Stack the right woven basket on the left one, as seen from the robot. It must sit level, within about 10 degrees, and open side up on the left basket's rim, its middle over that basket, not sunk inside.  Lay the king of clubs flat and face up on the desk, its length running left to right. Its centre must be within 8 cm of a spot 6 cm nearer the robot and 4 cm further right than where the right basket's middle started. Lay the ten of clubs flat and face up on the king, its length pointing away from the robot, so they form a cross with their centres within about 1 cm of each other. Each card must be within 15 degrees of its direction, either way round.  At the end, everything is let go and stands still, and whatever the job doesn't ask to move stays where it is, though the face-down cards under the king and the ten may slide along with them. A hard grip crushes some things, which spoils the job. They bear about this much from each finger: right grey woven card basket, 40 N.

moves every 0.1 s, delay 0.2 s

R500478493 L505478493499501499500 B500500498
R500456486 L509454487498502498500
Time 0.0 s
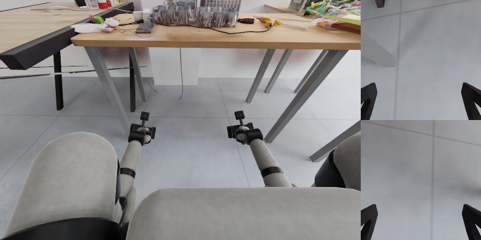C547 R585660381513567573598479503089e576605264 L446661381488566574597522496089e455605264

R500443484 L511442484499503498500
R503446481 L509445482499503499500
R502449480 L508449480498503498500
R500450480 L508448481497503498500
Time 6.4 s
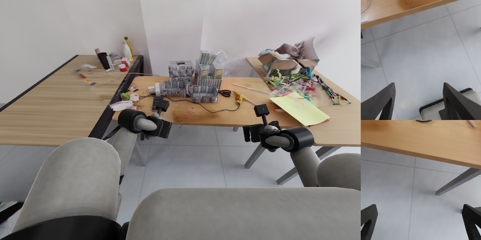C546 R584621350512568573598479504089e593600240 L482619350521580556593500464050e445602257

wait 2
B505498500
B509497500
B514496500
B518494500
B519494500
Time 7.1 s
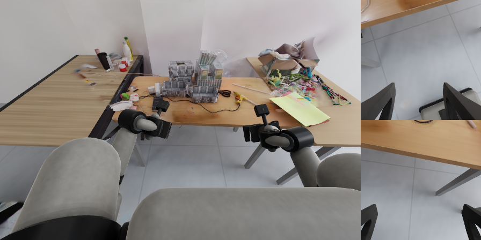C546 R584619351512567573598479503089e592599241 L481618351521580556593500464050e444600258

B519494500
B519494500
B519494500
B519493500
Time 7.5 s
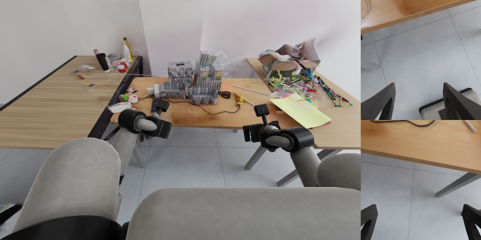C547 R582623352511567573598479504089e592602241 L479621350521580556594500465050e443604257

B519493500
B519493500
B519494500
B519494500
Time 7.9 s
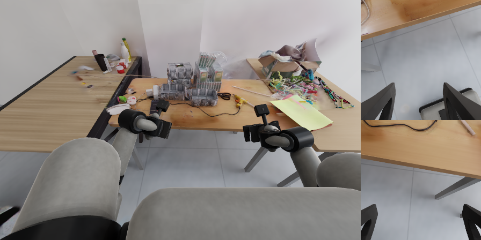C546 R584622349512567573598479504089e593602238 L481621348521580556593500465050e444603254

B519494500
B519494500
B519493500
B519493500
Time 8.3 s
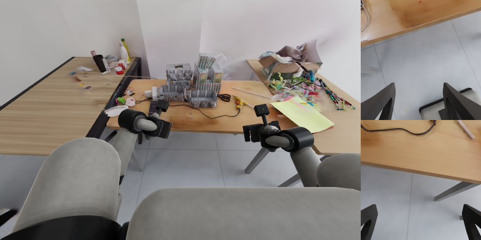C546 R585620349512567573598479503089e593600239 L483619349522580556593500464050e445601257

B518493500
B518494500
B518494500
B519494500
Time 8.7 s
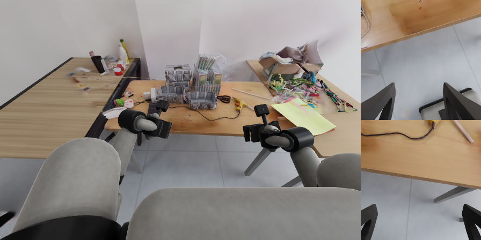C547 R583622351512567573598479503089e591602240 L480621350521580556593500464050e443603257

B519494500
B519494500
B519494500
B519494500
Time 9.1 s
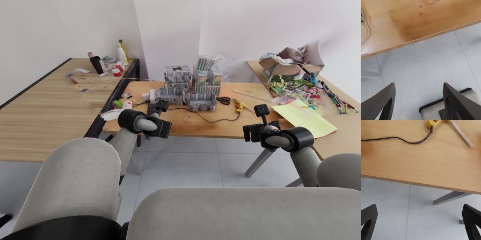C547 R585622350512567573598479503089e593601240 L482620350521580556593500464050e445603257

B519493500
B519493500
B519493500
B519494500
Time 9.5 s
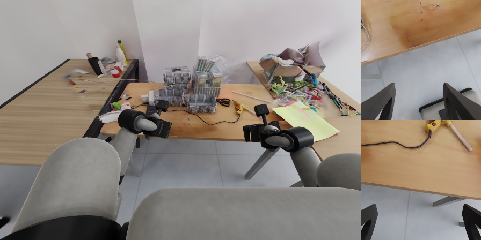C546 R584619350513567573598479503089e591599239 L481618350522580556593500463050e443600257

B519494500
B519494500
B519494500
B519493500
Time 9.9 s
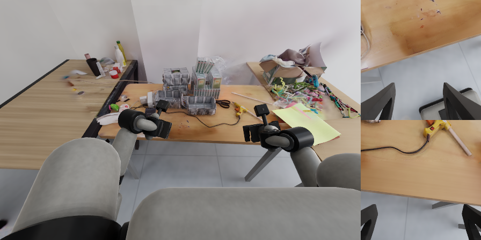C546 R584617352512567573598479503089e592597241 L481616351521580556593500464050e444598258

B519493500
B519493500
B519494500
B519494500
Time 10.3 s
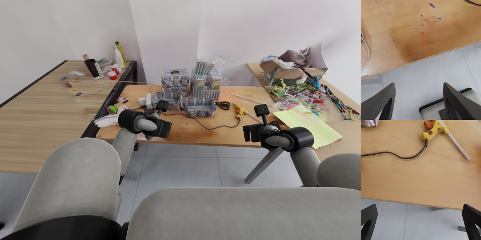C546 R585623354512567573598479503089e593603243 L482622353521580556593500464050e445604260

B519494500
B519494500
B519494500
B518494500
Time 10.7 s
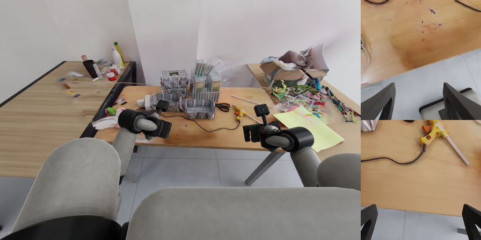C547 R584623350511567573598479504089e594603240 L481622349521580556594500465050e445604255

B518493500
B518493500
B519493500
B519494500
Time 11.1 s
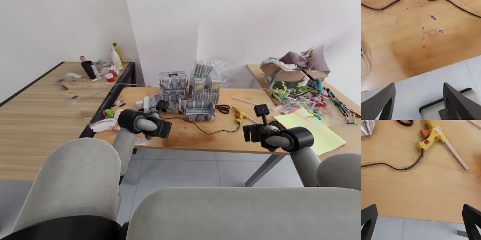C546 R589622356512567573598479503089e597602245 L486621355521580556593500464050e449603262

B519494500
B519494500
B519494500
B519494500
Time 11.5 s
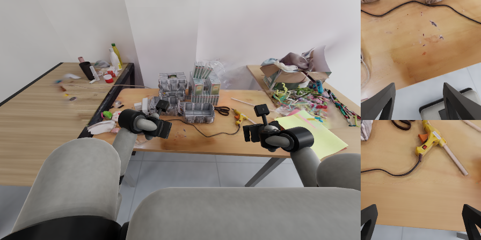C546 R584620354512567573598479503089e592600243 L481619353521580556593500464050e444601260

B519493500
B519493500
B519493500
B519494500
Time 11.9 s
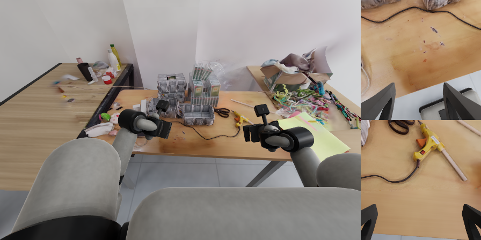C546 R585621352512567573598479503089e593601241 L482620351521580556593500464050e445602258

B519494500
B519494500
B519494500
B519494500
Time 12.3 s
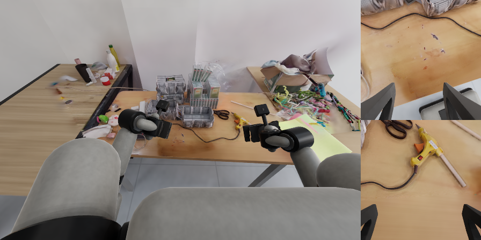C547 R586620351511567573598479505089e596599240 L483618348520580556594500466050e448601254

B519494500
B519493500
B519493500
B519493500
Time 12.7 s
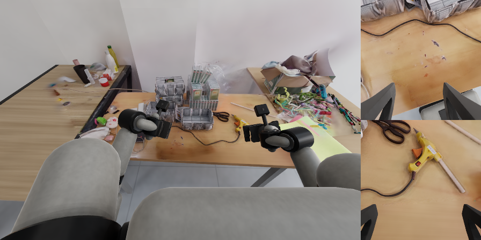C546 R585623353512567573598479503089e593602243 L482621352521580556593500464050e445604259

B519494500
B518494500
B518494500
B518494500
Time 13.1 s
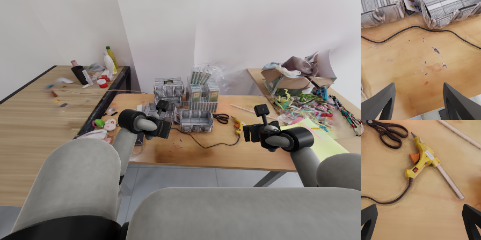C546 R583621349512567573598479503089e591601239 L480620349521580556593500464050e443602256

B519494500
B519493500
B519493500
B519493500
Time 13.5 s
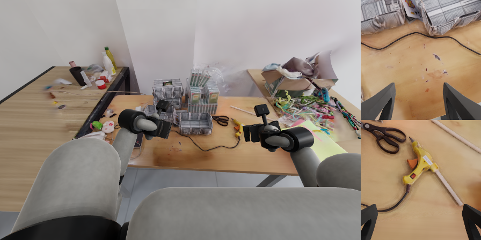C546 R583620356513567573598479502089e590599246 L480618357522580556593500463050e442601264

B519494500
B519494500
B519494500
B519494500
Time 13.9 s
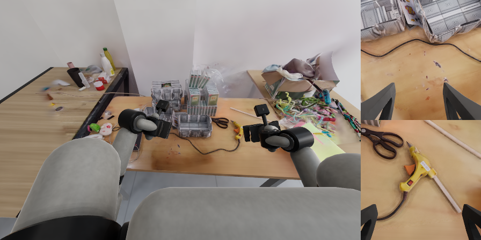C546 R584620352513567573598479502089e591600241 L481619352522580556593500463050e443601260

B519494500
B519494500
B519493500
B519493500
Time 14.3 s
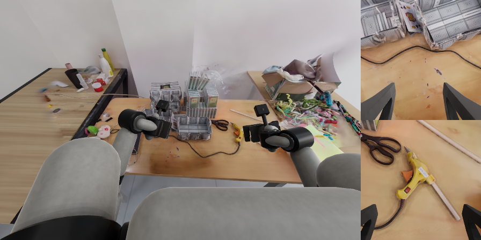C547 R585623347513567573598479503089e593603237 L483622347522580556593500464050e445604255

B519493500
B519494500
B519494500
B519494500
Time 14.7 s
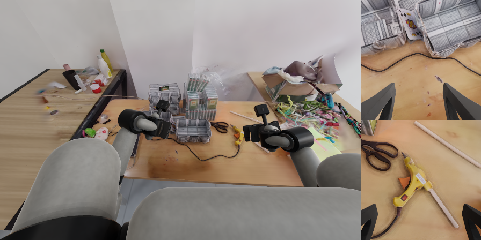C546 R584624350512567573598479503089e593604239 L482623349521580556593500464050e444605256

B518494500
B518493500
B518493500
B519493500
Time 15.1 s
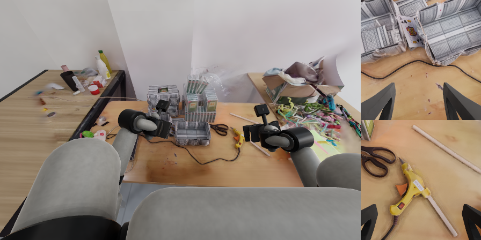C546 R584623350512567573598479503089e593603240 L482622350521580556593500464050e445604257

B519494500
B519494500
B519494500
B519494500
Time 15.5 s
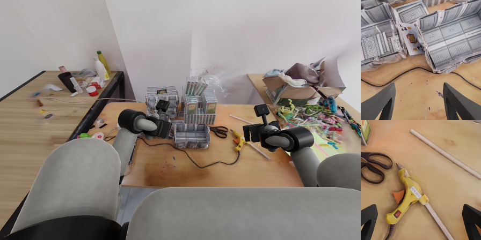C546 R587622346512567573598479503089e595602236 L485621346521580556593500464050e447603253

B519494500
B519494500
B519493500
B519493500
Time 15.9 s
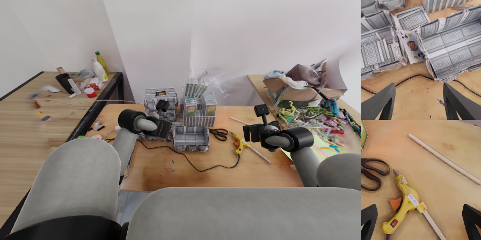C546 R585620353511567573598479505089e595600243 L483619351520580556594500465050e447602257

B519493500
B519494500
B519494500
B519494500
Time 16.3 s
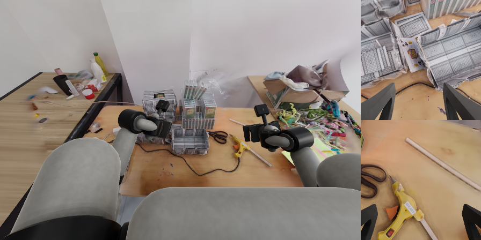C545 R583616350513567573598479502089e590596239 L480614351522580556593500463050e442597258

B519494500
B519493500
B519493500
B519493500
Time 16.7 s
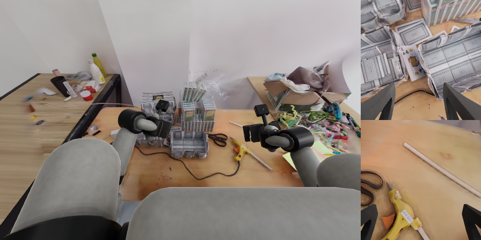C546 R586621350512567573598479503089e594601239 L483620350521580556593500464050e446602257

B519494500
B519494500
B518494500
B518494500
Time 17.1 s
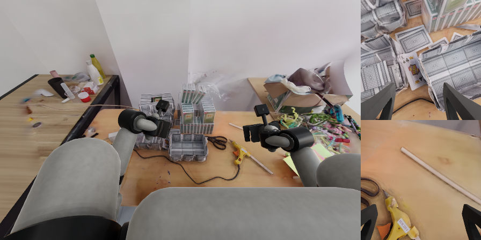C546 R587621354513567573598479502089e594601244 L484619355522580556593500463050e446602262

B514495500
B509496500
B505498500
hold
